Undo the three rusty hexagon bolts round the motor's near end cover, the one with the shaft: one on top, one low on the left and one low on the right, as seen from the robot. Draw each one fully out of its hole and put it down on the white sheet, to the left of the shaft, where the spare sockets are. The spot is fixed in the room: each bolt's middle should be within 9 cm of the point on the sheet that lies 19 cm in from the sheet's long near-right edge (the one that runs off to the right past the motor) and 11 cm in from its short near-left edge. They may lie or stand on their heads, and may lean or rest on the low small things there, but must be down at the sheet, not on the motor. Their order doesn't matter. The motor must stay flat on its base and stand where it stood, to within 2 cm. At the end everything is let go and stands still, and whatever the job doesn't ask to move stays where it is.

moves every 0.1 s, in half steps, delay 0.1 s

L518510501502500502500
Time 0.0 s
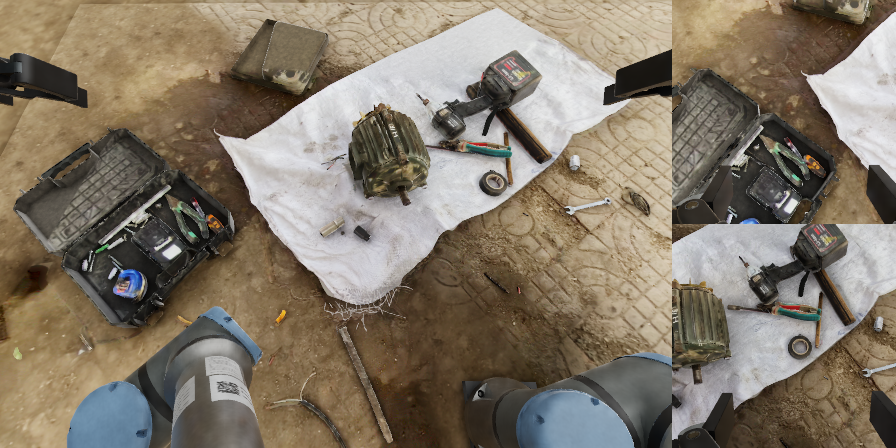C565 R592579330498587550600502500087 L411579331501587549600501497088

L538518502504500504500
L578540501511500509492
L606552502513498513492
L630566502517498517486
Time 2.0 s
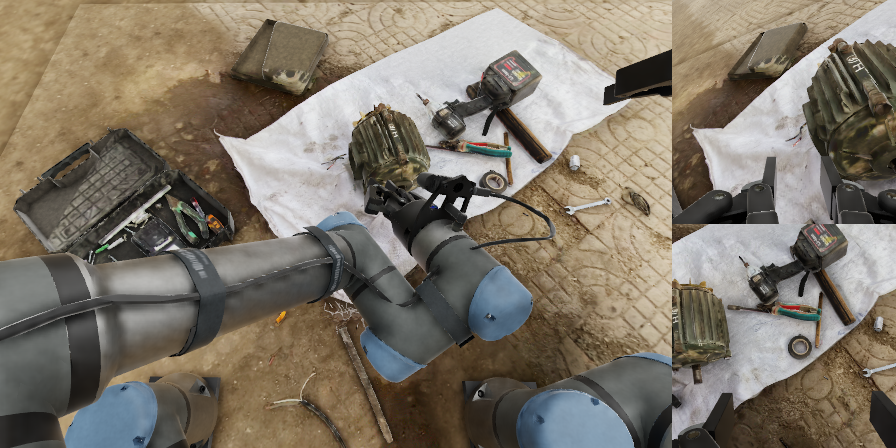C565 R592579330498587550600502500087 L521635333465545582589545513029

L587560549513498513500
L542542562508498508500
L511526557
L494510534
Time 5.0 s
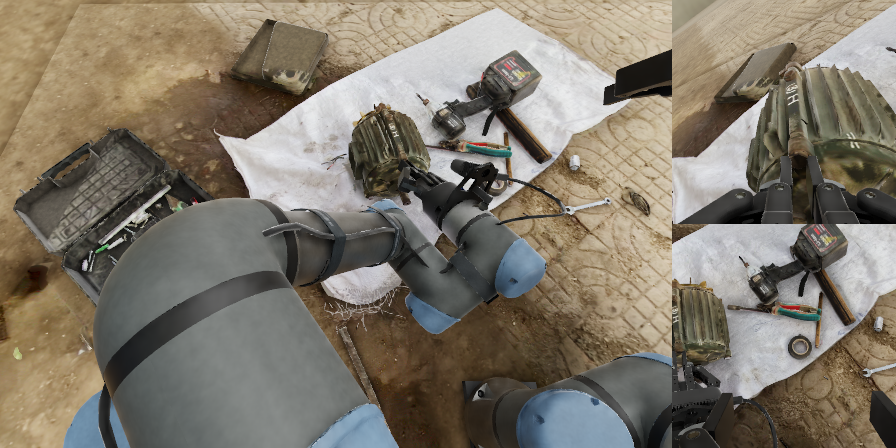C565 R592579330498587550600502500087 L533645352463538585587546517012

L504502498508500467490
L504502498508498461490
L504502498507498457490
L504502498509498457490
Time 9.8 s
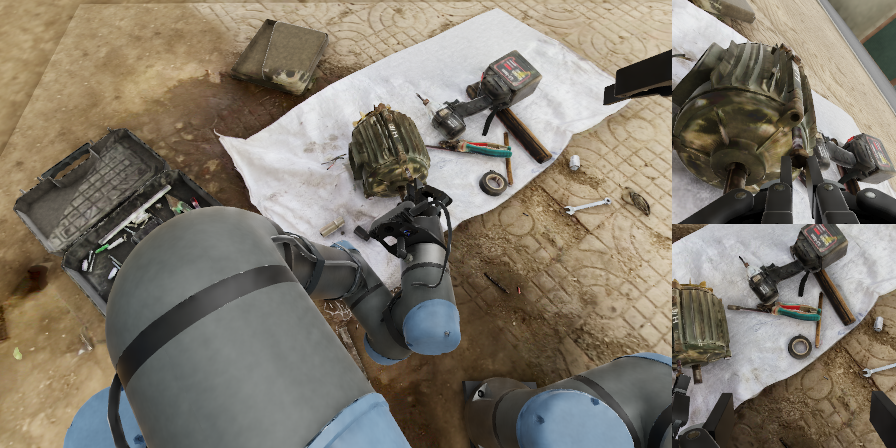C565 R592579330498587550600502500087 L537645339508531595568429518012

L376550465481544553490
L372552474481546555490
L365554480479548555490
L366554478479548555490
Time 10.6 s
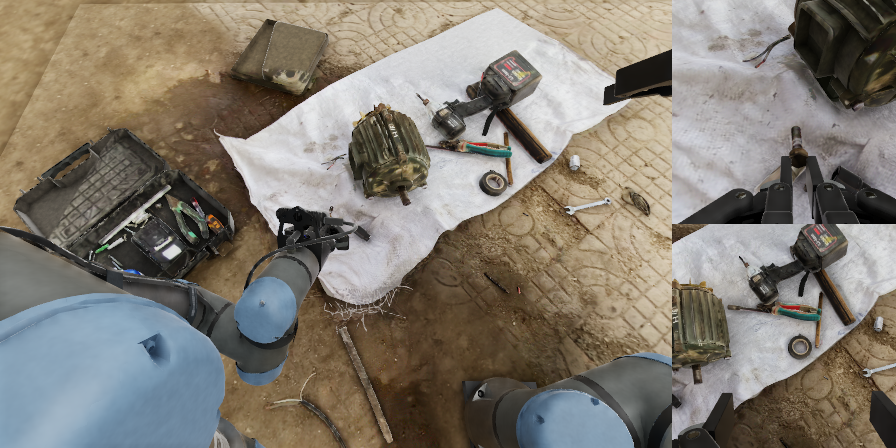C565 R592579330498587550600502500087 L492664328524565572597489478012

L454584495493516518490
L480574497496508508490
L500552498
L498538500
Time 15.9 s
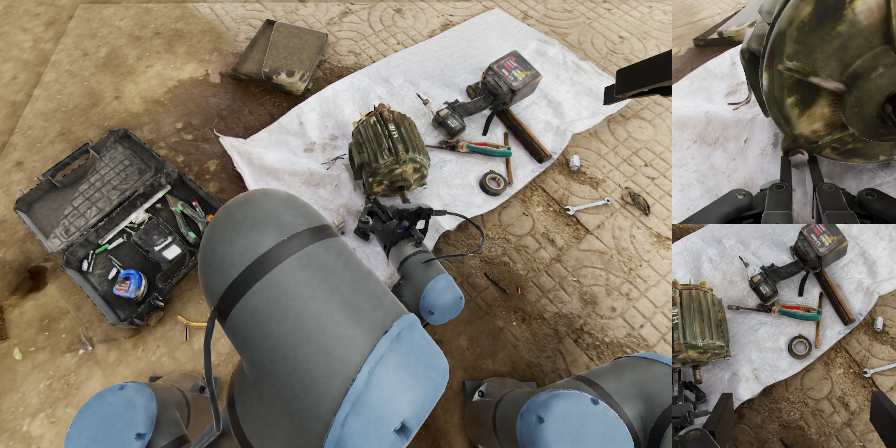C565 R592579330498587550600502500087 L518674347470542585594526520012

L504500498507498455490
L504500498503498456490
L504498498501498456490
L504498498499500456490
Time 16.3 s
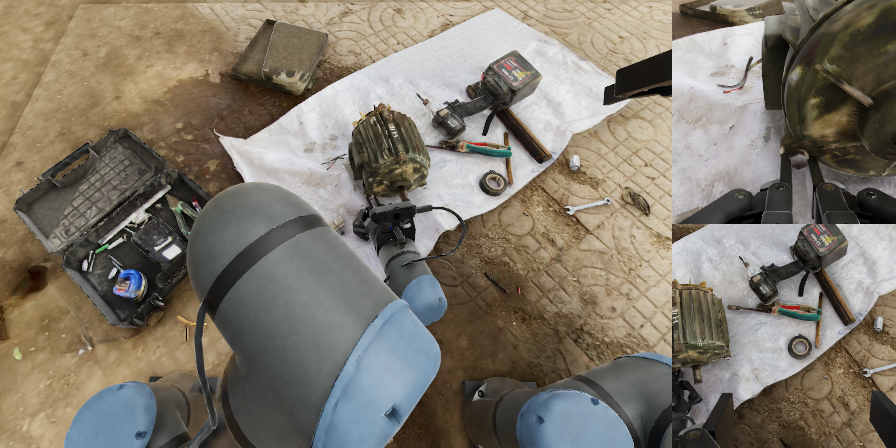C565 R592579330498587550600502500087 L519674347481546587597498522012

L504498498499500454490
L504498498499500454490
L504498498499500454490
L504498498499502456490
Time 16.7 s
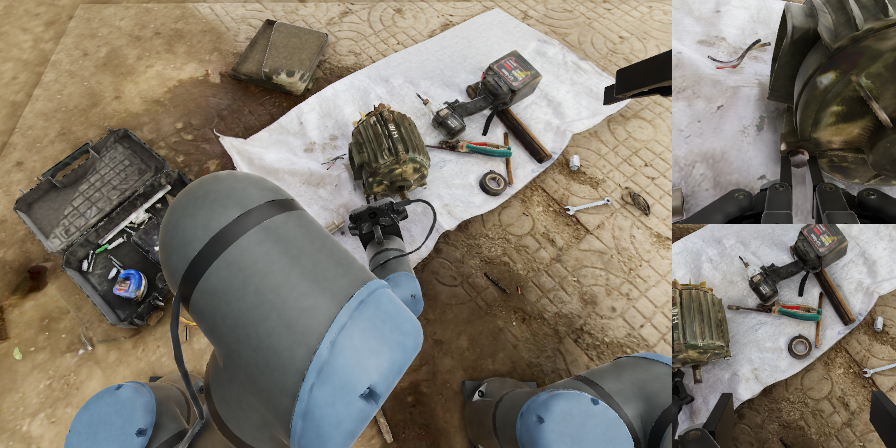C565 R592579330498587550600502500087 L519674347495550586593470523012

L504498498499504454490
L504498498497506454490
L502498496497506454490
L502500496497508456490
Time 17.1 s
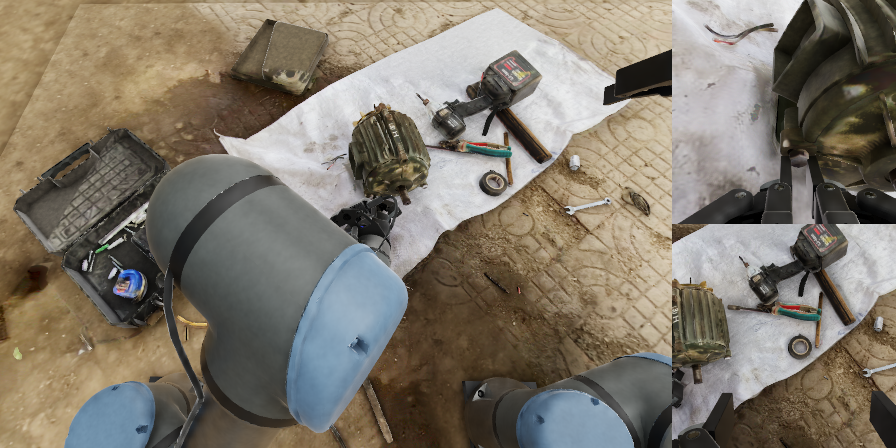C565 R592579330498587550600502500087 L520673347512550586580444521012

L502500496497508456490
L502500496498506472490
L502500494497502490490
L502502494
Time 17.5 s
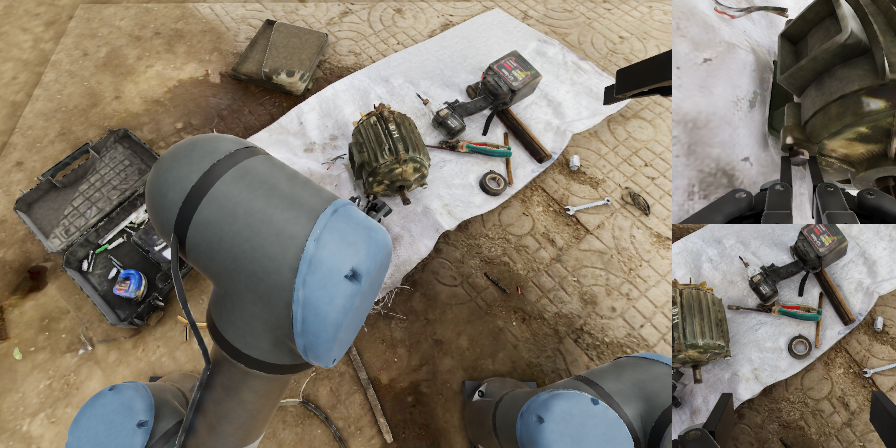C565 R592579330498587550600502500087 L520673346527546584566428519012

L502502492
L502500494
L502500494
L502500494
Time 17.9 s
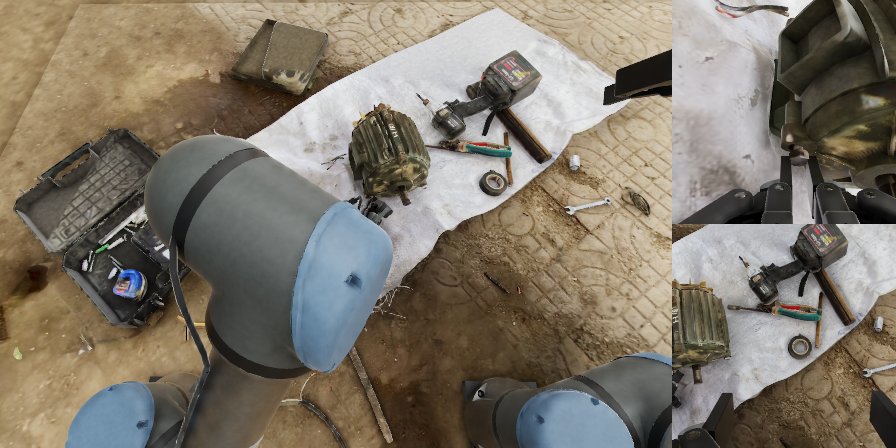C565 R592579330498587550600502500087 L520673346526547584567428519012

L502500492
L502500492
L502500494
L502498496
L502498496
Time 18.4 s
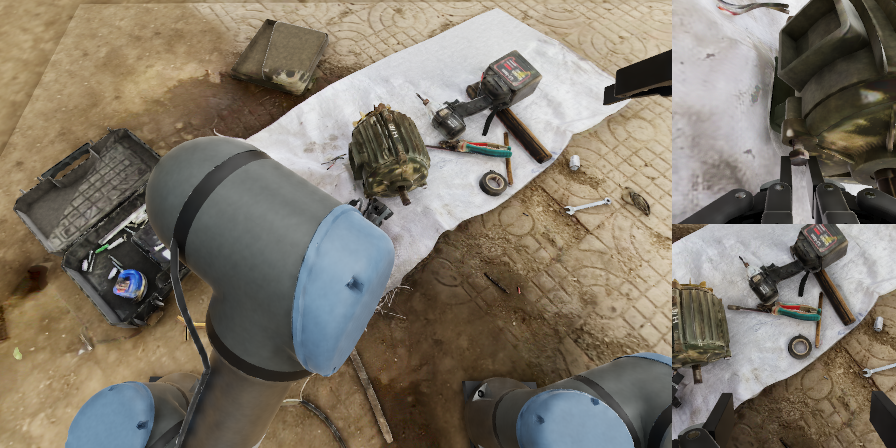C565 R592579330498587550600502500087 L521673345526547584567428519012

L502500496
L500500496
L500500496
L500500496
L502498496
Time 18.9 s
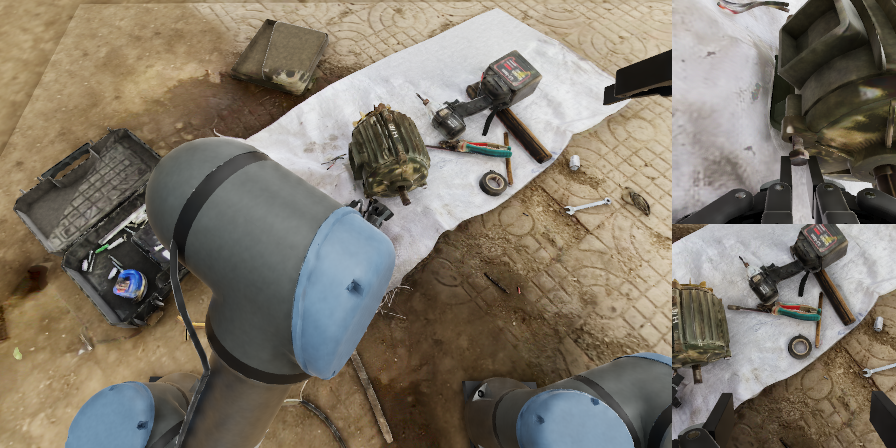C565 R592579330498587550600502500087 L521673344526547584567428519012

L502498496
hold
hold
hold
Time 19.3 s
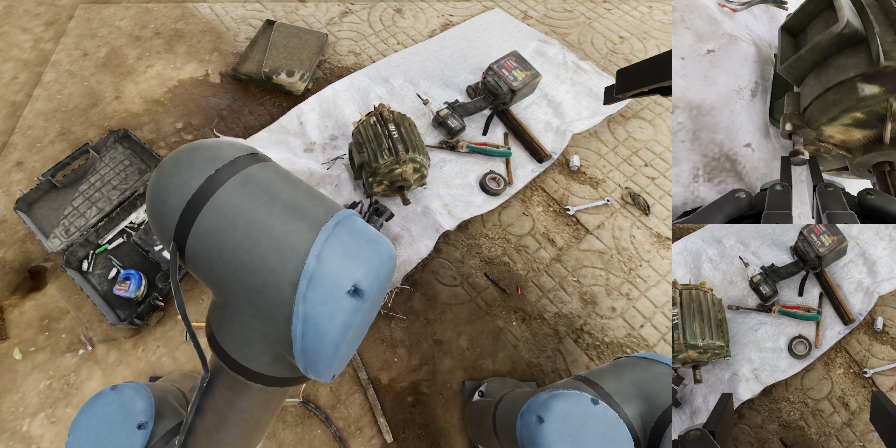C565 R592579330498587550600502500087 L521673344527547584567428519012

hold
L503498486
L506498472
L509496451
L511496441
L492492434495516518490
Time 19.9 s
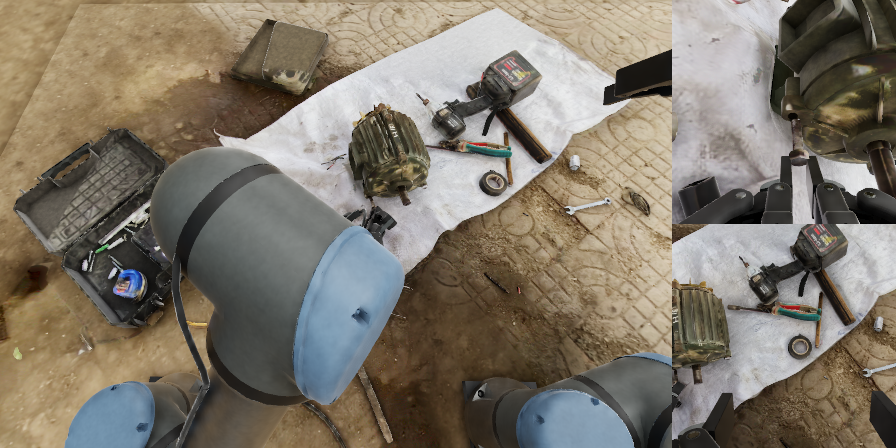C565 R592579330498587550600502500087 L522673338526547584567428519012

L470488434490530535490
L447482449487542551490
L442484461487542553490
L436482472487544555490
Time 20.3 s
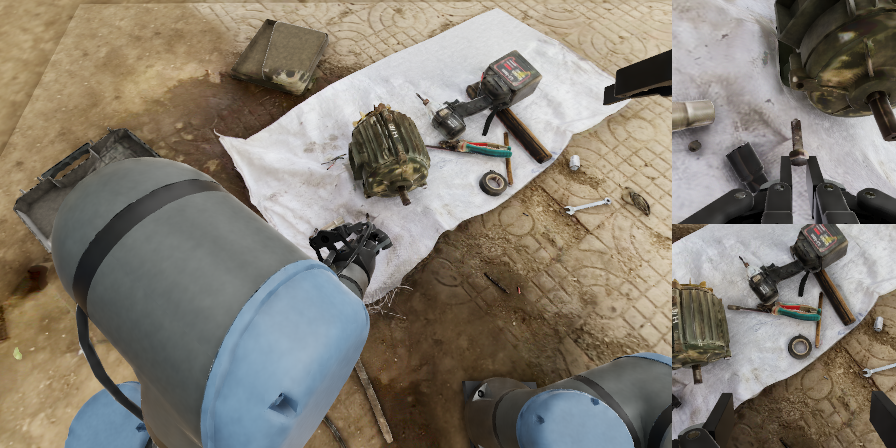C565 R592579330498587550600502500087 L515670326529561574587450506012

L436484470485544553490
L436484472485544553490
L436488472485544553490
L442514475487540549490
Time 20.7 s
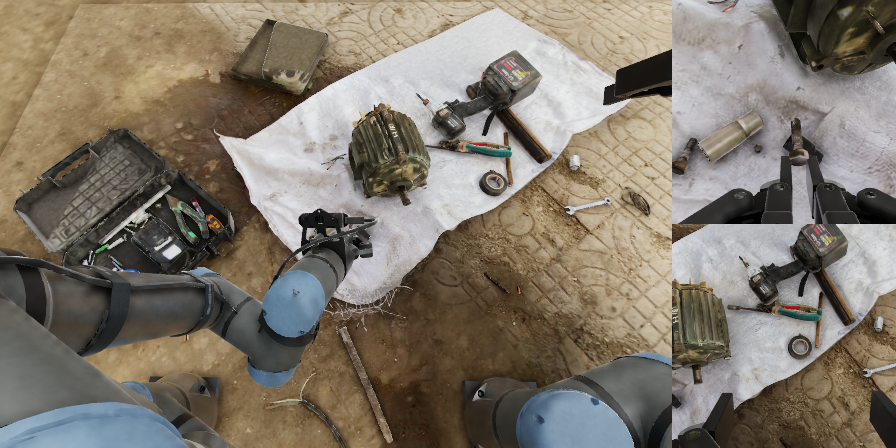C565 R592579330498587550600502500087 L503668320524577559597483483012

L449538477489536545490
L469556486494520526490
L486556493497508510490
L498546500
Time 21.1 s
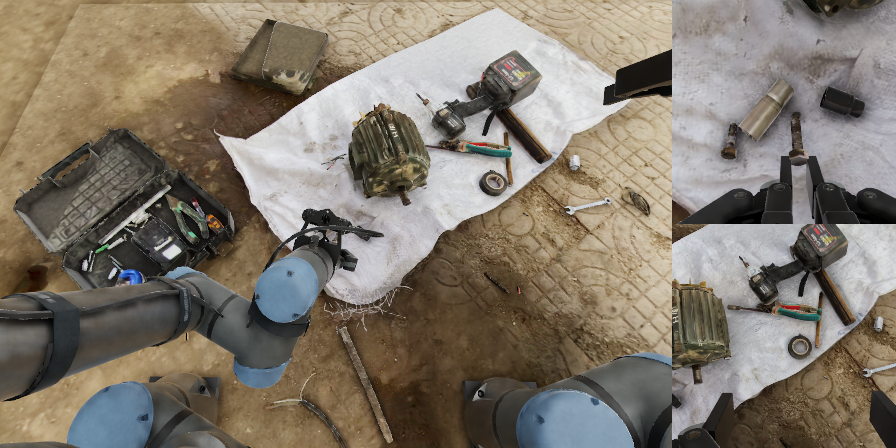C565 R592579330498587550600502500087 L497674317518583552595500468012

L498534500
L498516500500500500514
L498508500500500500509
L500502500500500500509
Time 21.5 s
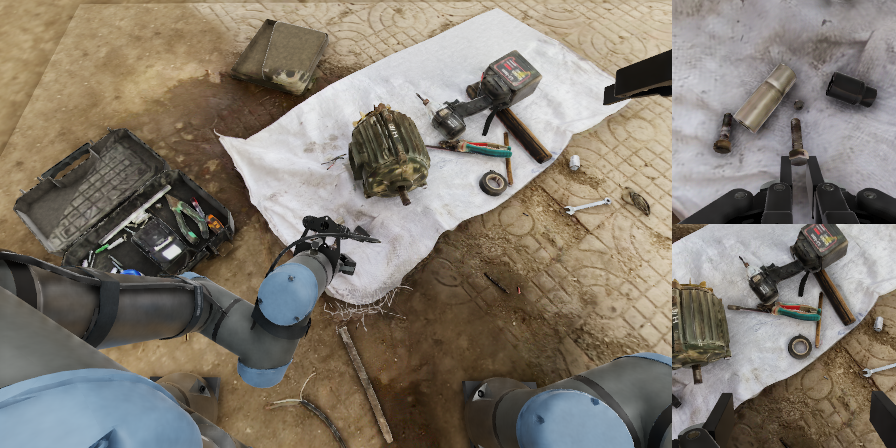C565 R592579330498587550600502500087 L496679317518584552595500468020

hold
hold
hold
hold
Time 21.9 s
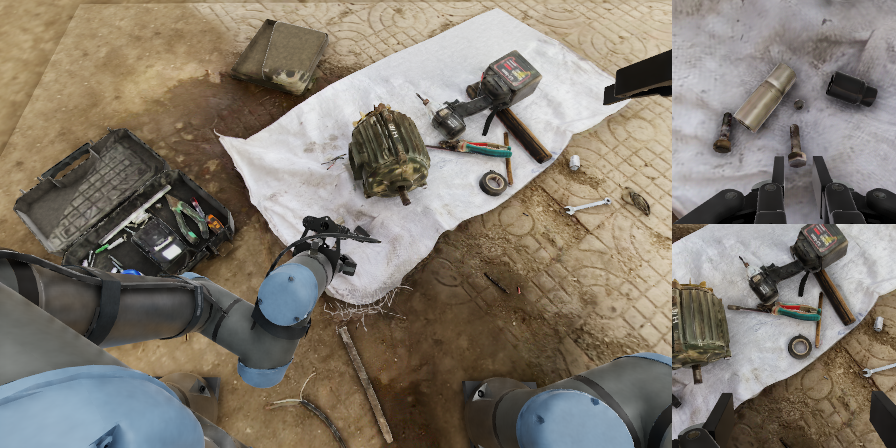C565 R592579330498587550600502500087 L496680317518584552595500468021

L500478500
L500456500
L527428508506496506500
L555420517511494509500
L604446528519488517500
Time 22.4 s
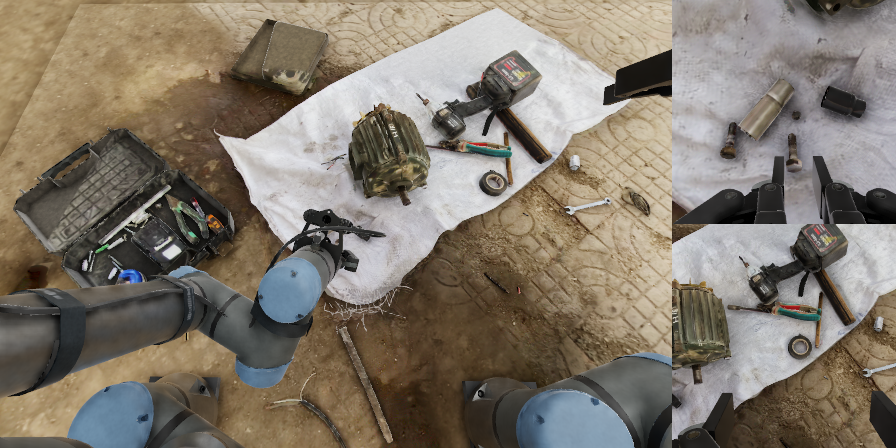C565 R592579330498587550600502500087 L499671318515583553595502469021

L630482534525484521500
L652510537528482524500
L650510537528482524500
L650508537528482524500
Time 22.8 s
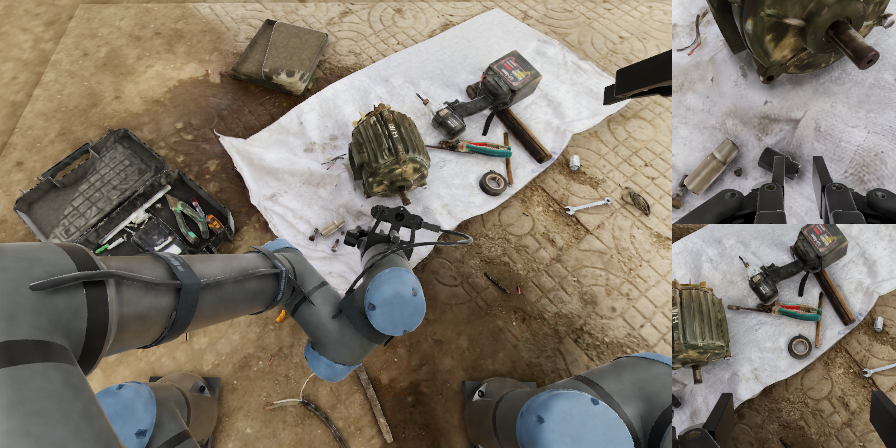C565 R592579330498587550600502500087 L526668325496573568596521482021

L648508535530482524500
L625512553532482526500
L602518568532480526500
L549522583530480524500
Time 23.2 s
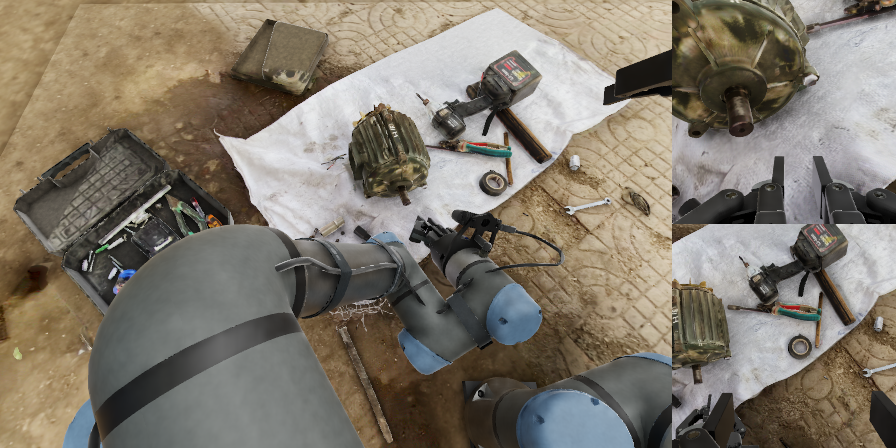C565 R592579330498587550600502500087 L550670335476556579592539500021

L515520585525482523500
L486518575519488519500
L486516565517490515500
L490510535508494508500
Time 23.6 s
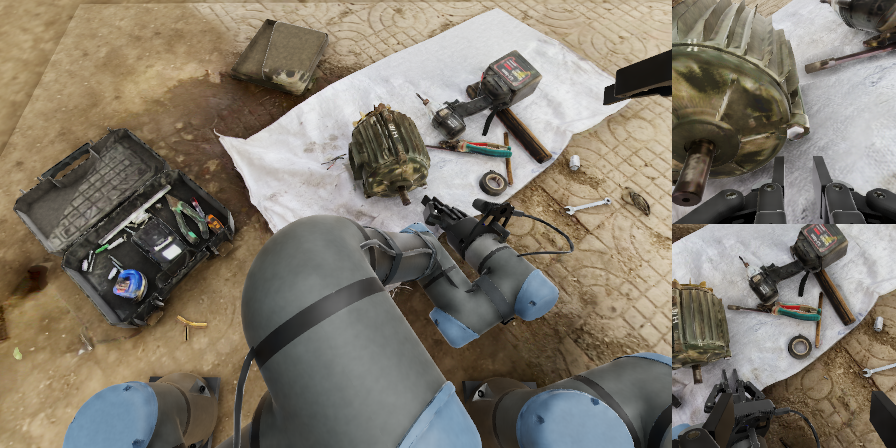C565 R592579330498587550600502500087 L551673348464542583587548513021

L497504516504496504500
hold
L502496500
hold
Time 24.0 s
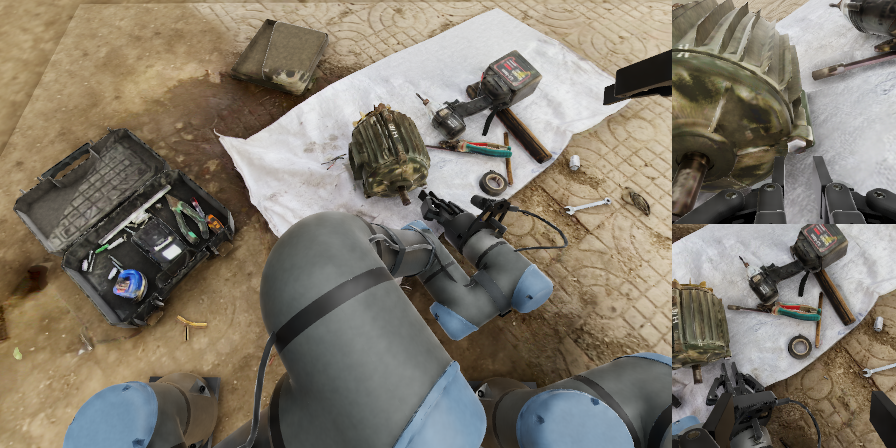C565 R592579330498587550600502500087 L550674351461539583585550517021

hold
L499498510
L495498520
L495500522
L495502514
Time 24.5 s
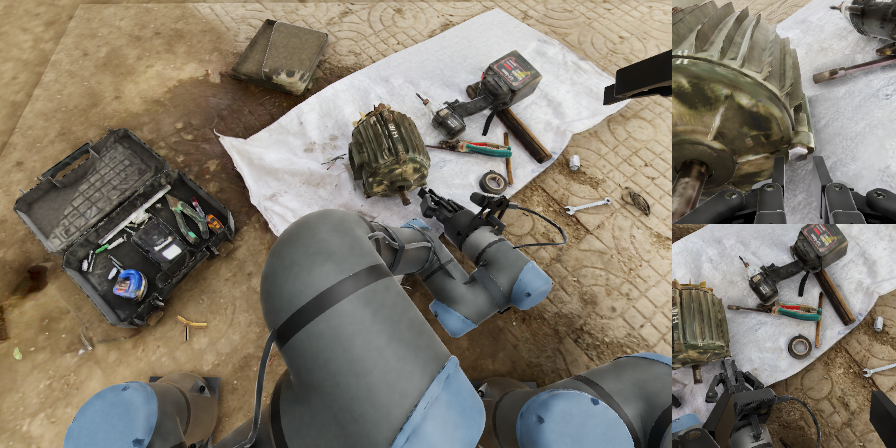C565 R592579330498587550600502500087 L550673353461539584585550517021

L498502506
hold
L500502500500500500479
L500502500500500500479
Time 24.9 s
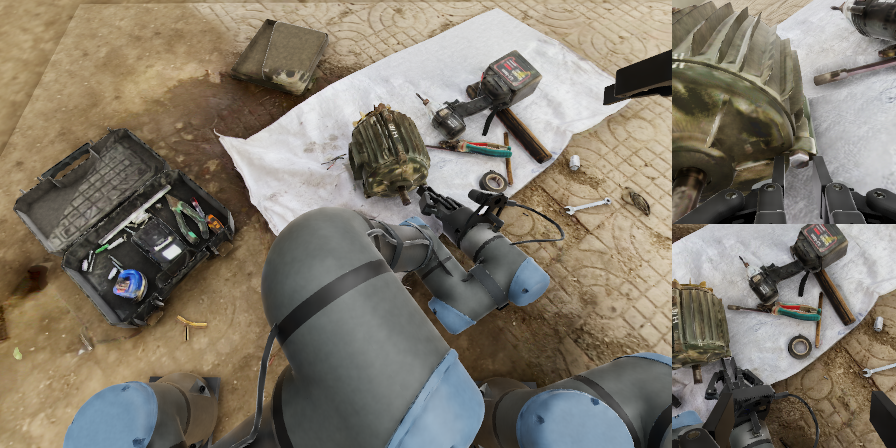C565 R592579330498587550600502500087 L550673354461539584585550517020

L500500500500500500481
L500500500500500500488
L500500500500500500488
L500500500500500500488
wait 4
L500500500502500492490
L502500498503500484490
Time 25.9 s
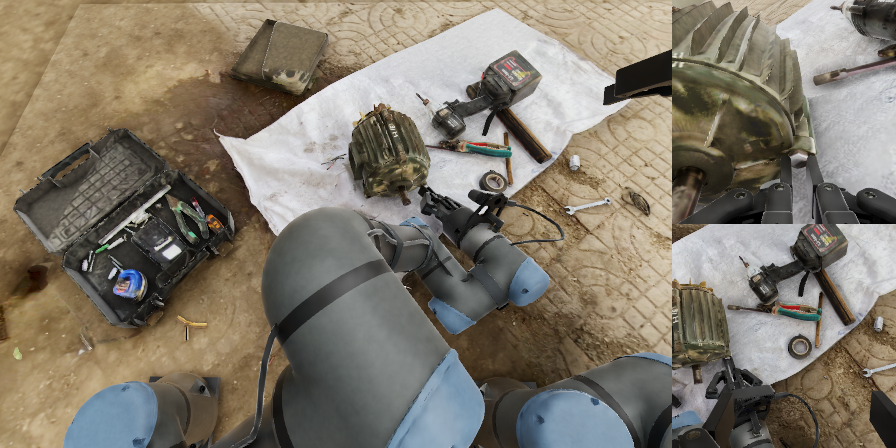C565 R592579330498587550600502500087 L550673354461539584585549517012

L502502498506500472490
L502500498506498468490
L504500498508498459490
L504500498509498457490
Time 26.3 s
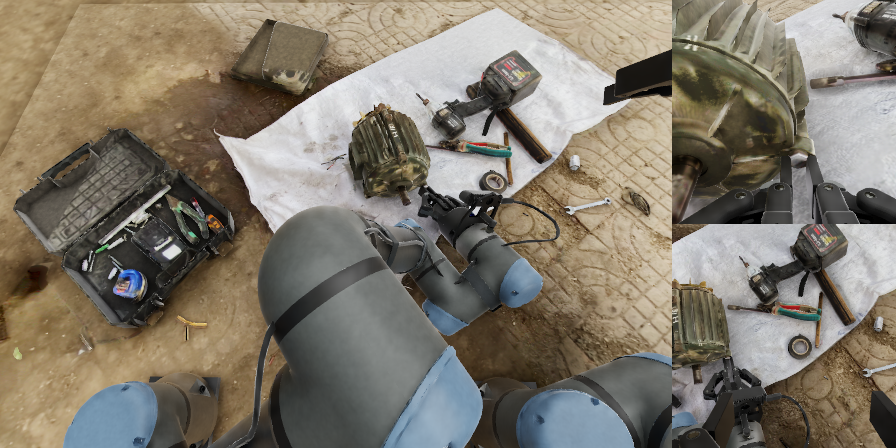C565 R592579330498587550600502500087 L550674354468542585592533519012

L504500498511498455490
L504500498509498455490
L504500498509498455490
L504500498509498455490
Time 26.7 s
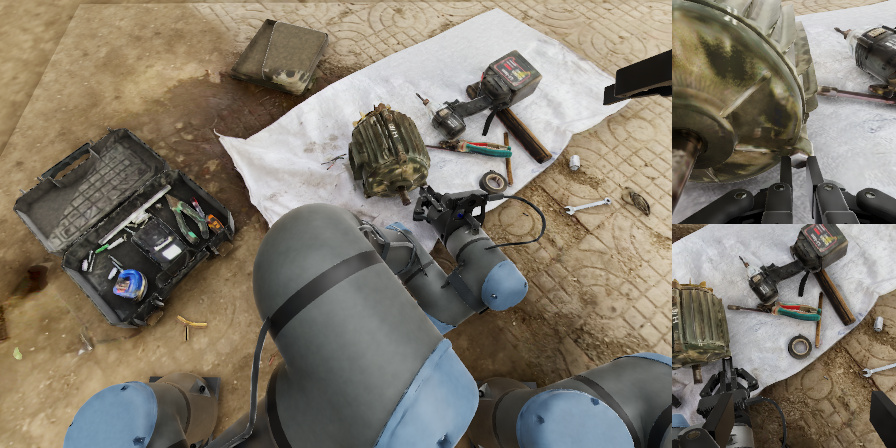C565 R592579330498587550600502500087 L550674354478544587597505522012

L504500498505498456490
L504500498499500454490
L504500498495502454490
L504500498493504454490
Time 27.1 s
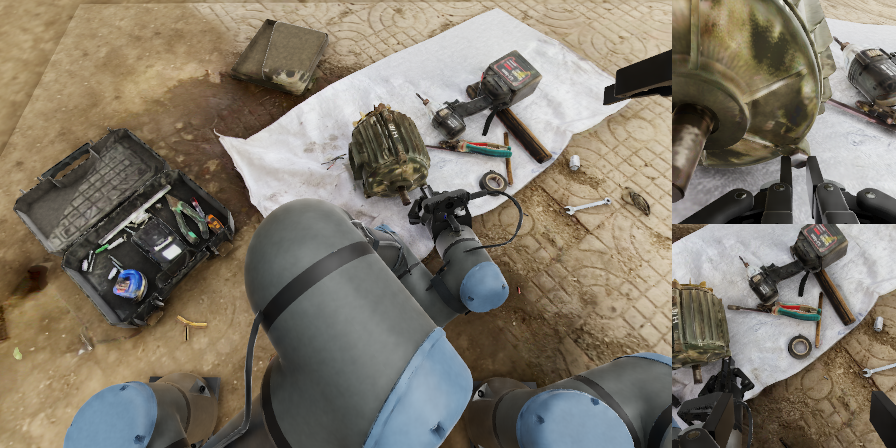C565 R592579330498587550600502500087 L551674354490546588594476523012

L504500498493504456490
L504500498493506456490
L504498496495506454490
L506498496495508454490
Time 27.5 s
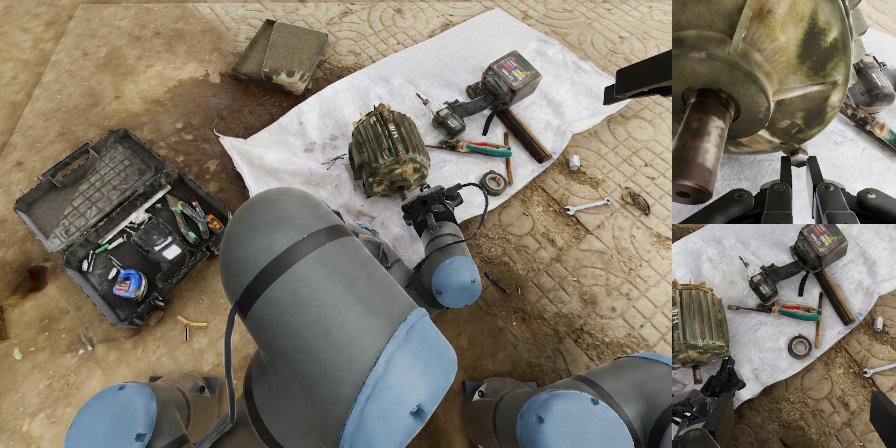C565 R592579330498587550600502500087 L551673354507550587584451522012

L504498496495510454490
L506498496495510456490
L504498494498506472490
L504500494499502488490
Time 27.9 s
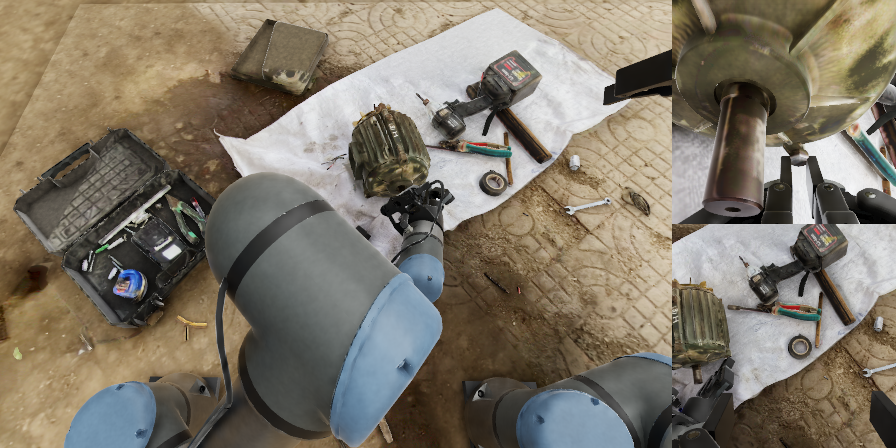C565 R592579330498587550600502500087 L552673354525547585568430519012

L504500492
L504500492
L504500492
L504500494
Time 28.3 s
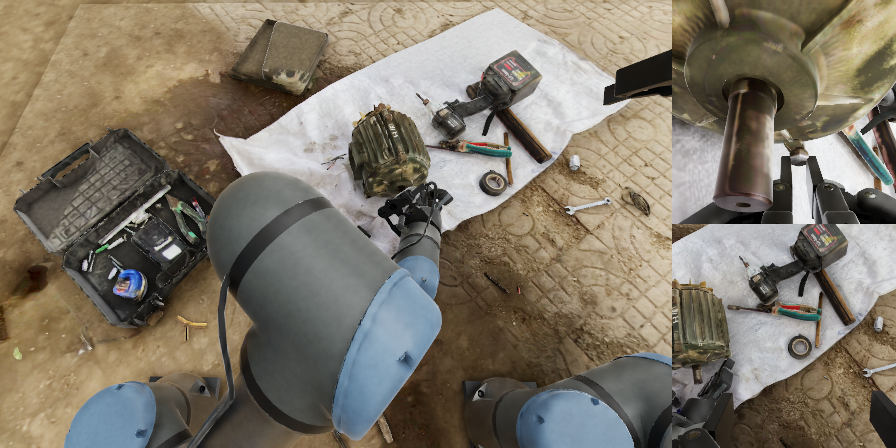C565 R592579330498587550600502500087 L552673353526547585566428519012

L504500494
L504500492
L504500492
L504500492
L504498494
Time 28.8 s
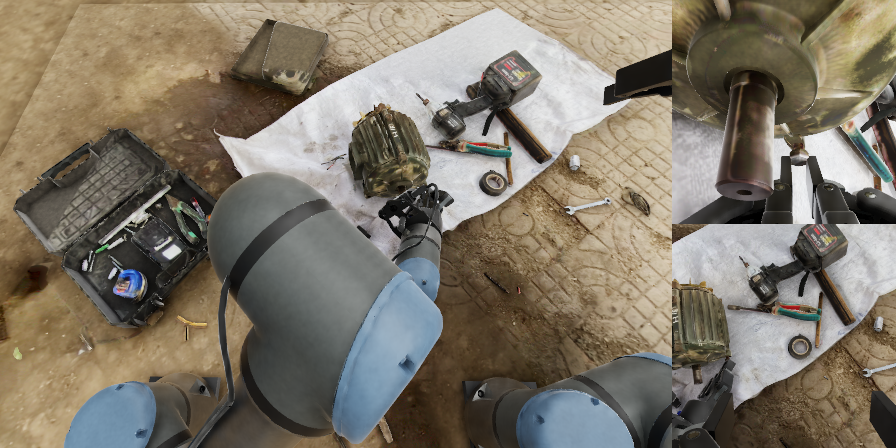C565 R592579330498587550600502500087 L552673352526547584566428519012

L502498494
L502498496
L502498496
L502496498
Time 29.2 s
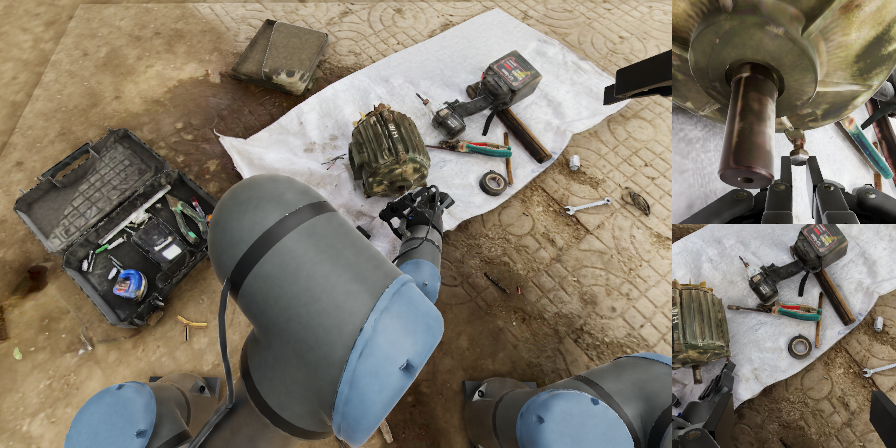C565 R592579330498587550600502500087 L553673351527547584566428519012

L500496498
L500496498
L500496496
L502498498
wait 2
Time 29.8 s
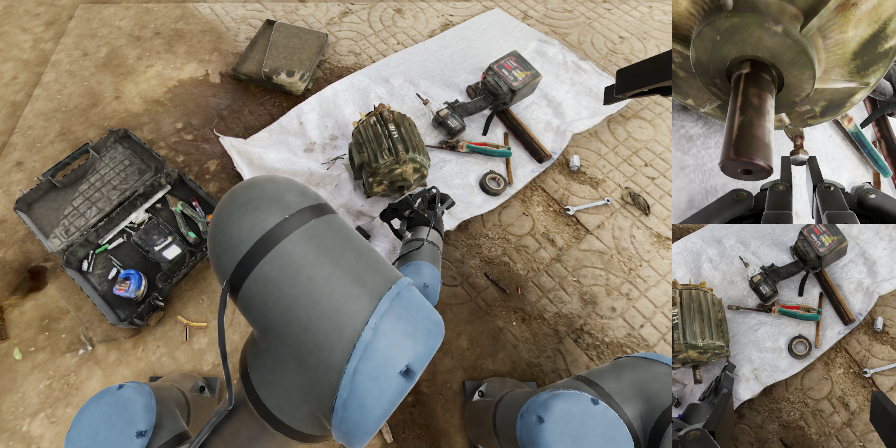C565 R592579330498587550600502500087 L553673350526547584566428519012

hold
L505498484
L508496469
L513496445500502502490
L514494433498504504490
L520492403495514518490
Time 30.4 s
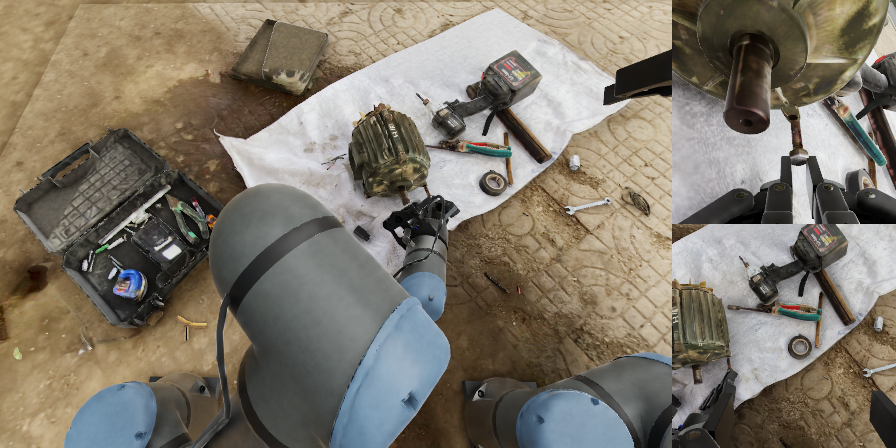C565 R592579330498587550600502500087 L555672344527547584567428519012

L523486384492524531490
L490484392489536545490
L453484415487540551490
L400488472487538547490
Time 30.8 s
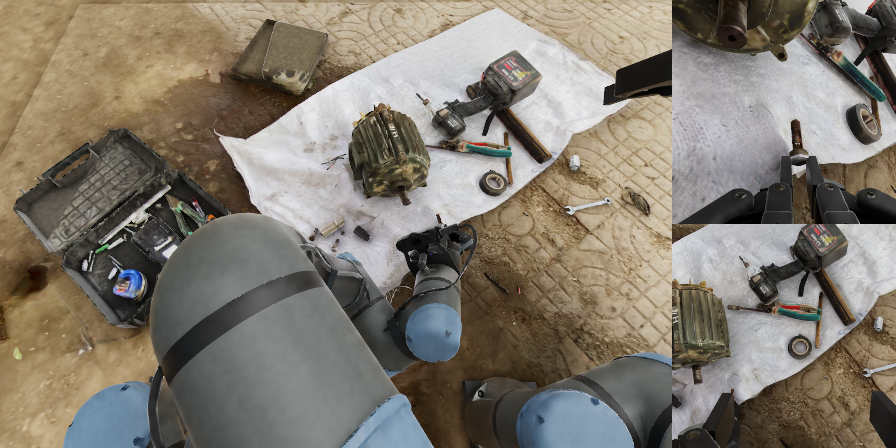C565 R592579330498587550600502500087 L554670323530559575585448507012

L373492516490532539490
L351496549490528535490
L355496549490526535490
L355496549490526535490
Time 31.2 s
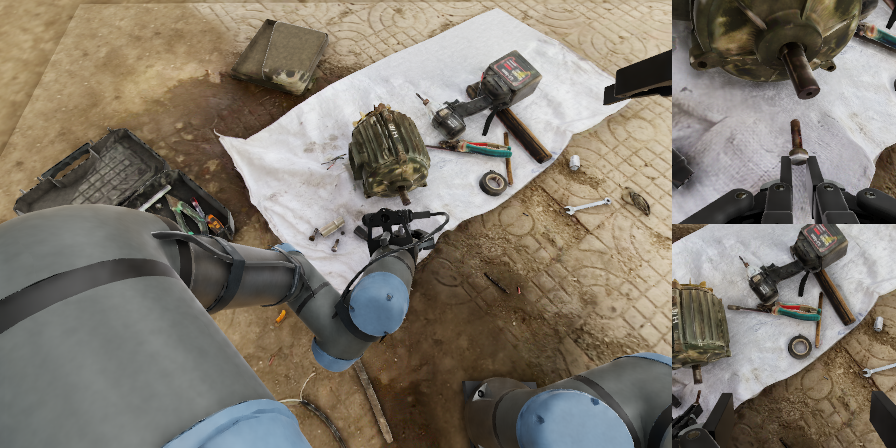C565 R592579330498587550600502500087 L533668327528570566594468494012

L353498549492526533490
L353498549492528535490
L353496549490528535490
L374520540492524529490
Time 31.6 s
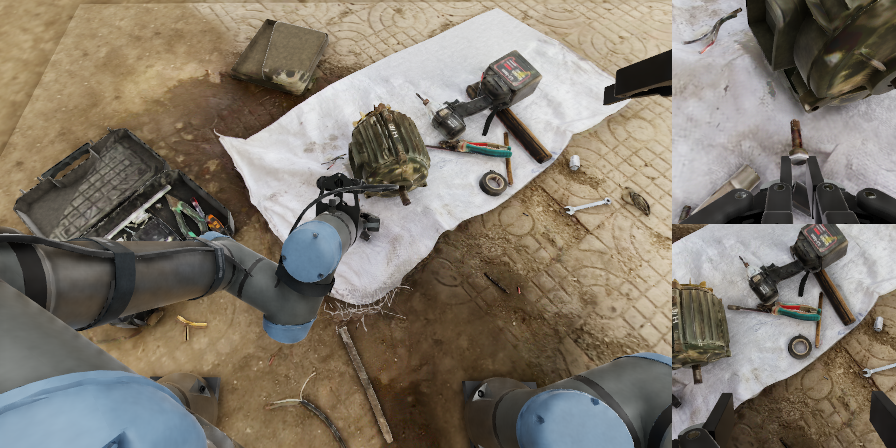C565 R592579330498587550600502500087 L506667336523579557597488478012

L396544532493518522490
L443566515497510512490
L474564508496504506490
L496554498
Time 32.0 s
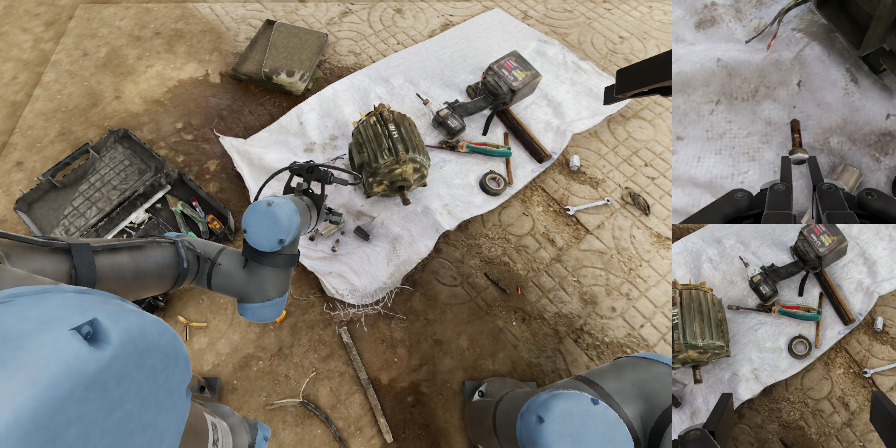C565 R592579330498587550600502500087 L490675342518583552595500468012

L496538498
L498520498500500500514
L498510498500500500509
L498504498500500500509
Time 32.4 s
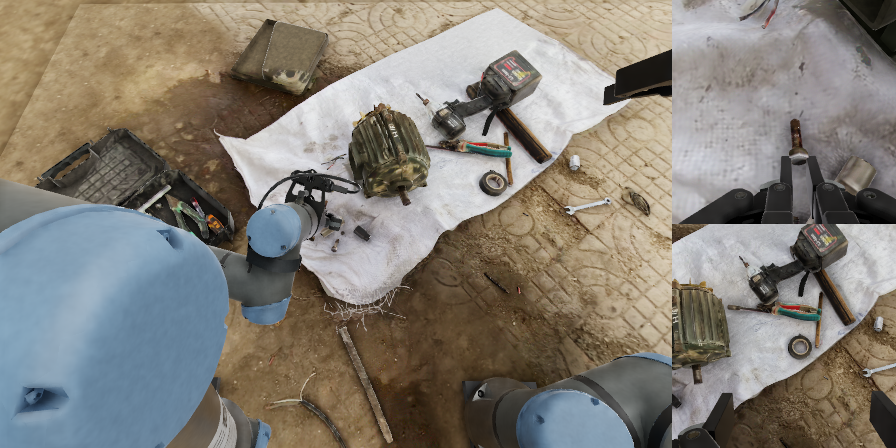C565 R592579330498587550600502500087 L489681342518583552595500468016

L498504498
hold
hold
hold
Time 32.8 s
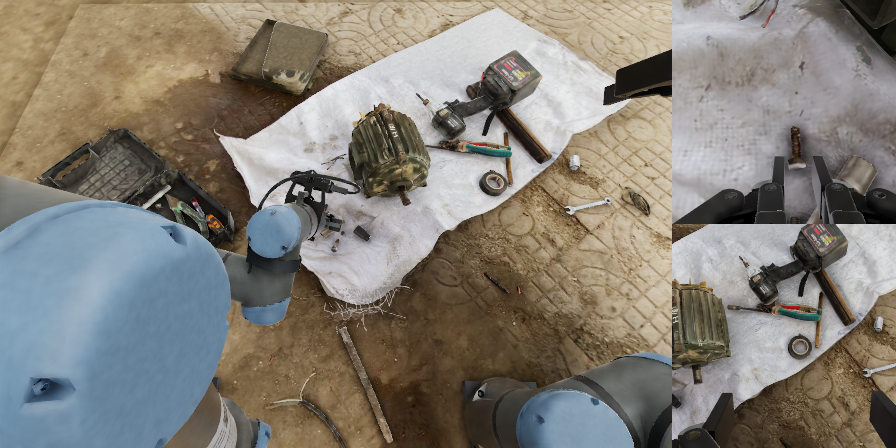C565 R592579330498587550600502500087 L489681342518583552595500468021

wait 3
L500482500
L500462500
L503432478
L507416457
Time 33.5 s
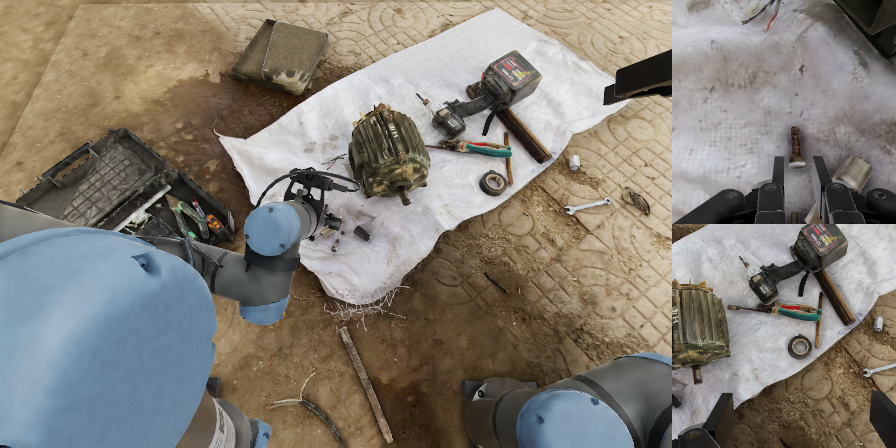C565 R592579330498587550600502500087 L489676341518584552595500468021

L513424413
L515440385
L516456371
L515458379
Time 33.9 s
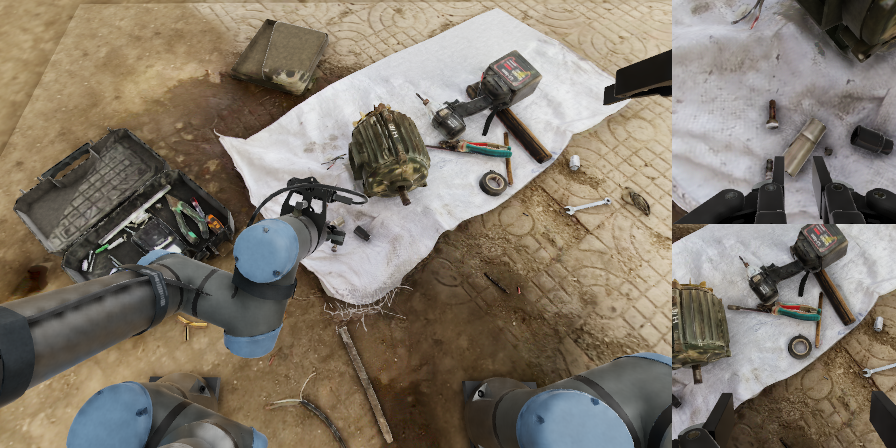C565 R592579330498587550600502500087 L491664325518584552595500468021

L511470409
L508478435
L504490472
L503496488
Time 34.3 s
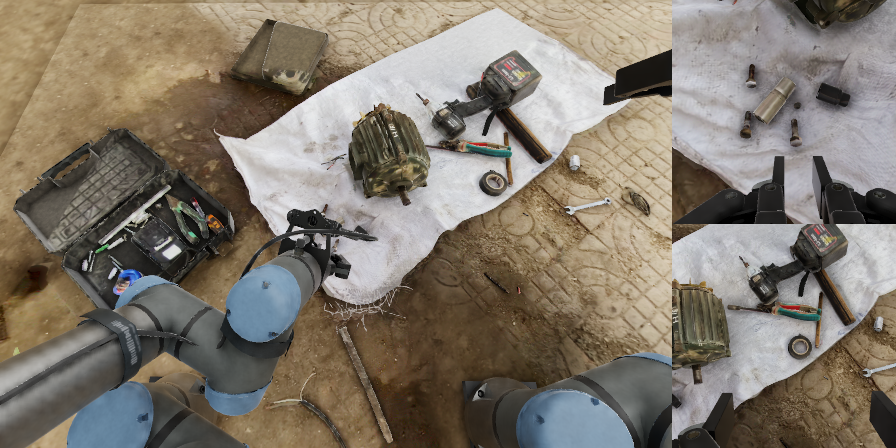C565 R592579330498587550600502500087 L493659309518584552595500468021

hold
hold
hold
hold
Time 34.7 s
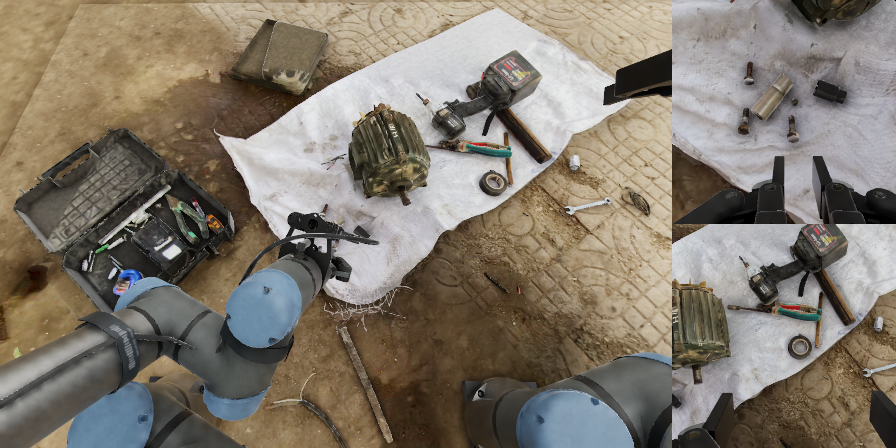C565 R592579330498587550600502500087 L493659308518584552595500468021

hold
hold
hold
hold
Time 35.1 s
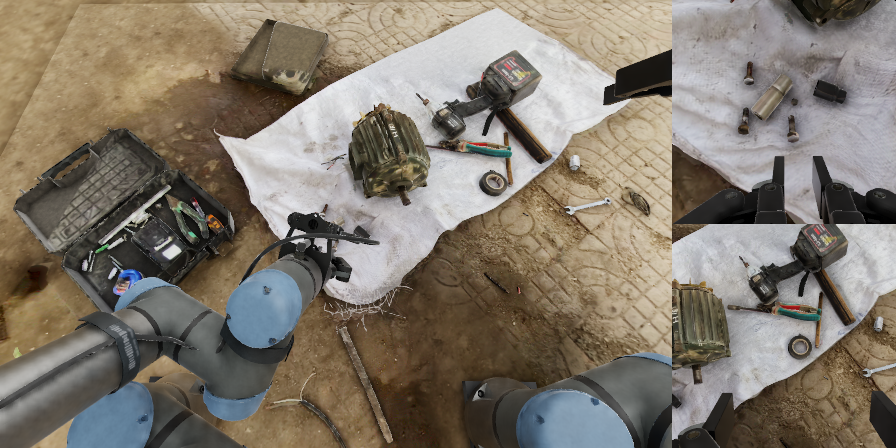C565 R592579330498587550600502500087 L493659308518584552595500468021

hold
hold
hold
hold
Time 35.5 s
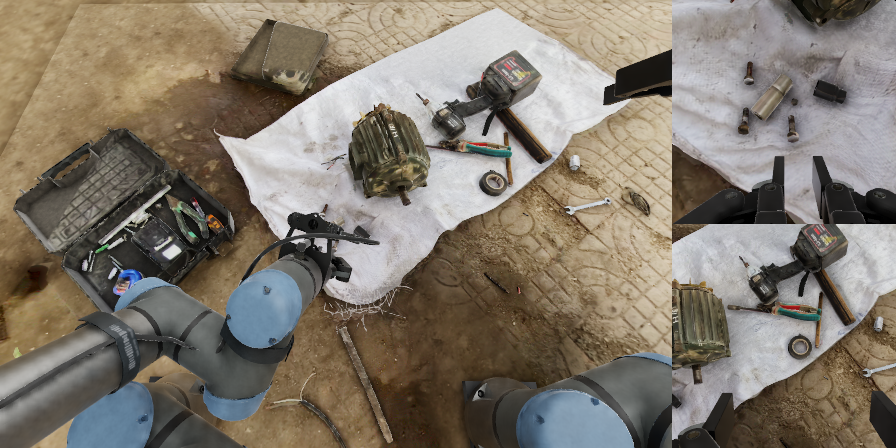C565 R592579330498587550600502500087 L493659308518584552595500468021

done
